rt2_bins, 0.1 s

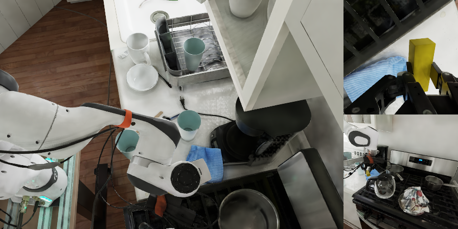R 493 -77 128, -6 23 -97, -90 42 16, 31. Camera 473 -337 1136, 3 45 -89, 100 -6 0

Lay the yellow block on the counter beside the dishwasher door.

0 121 135 122 128 129 128 254
